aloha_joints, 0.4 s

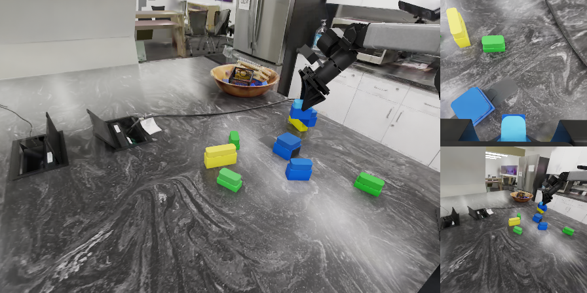R joints -30 123 117 -62 -33 -56, 447 -188 136, 55 31 -77, 53 -85 4, 28. Camera 298 563 454, 43 -69 -58, -83 -56 5
[-0.528, 2.144, 2.042, -1.076, -0.581, -0.979, 0.38]

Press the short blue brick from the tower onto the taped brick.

[-0.482, 2.217, 2.166, -1.359, -0.688, -1.412, 0.00]
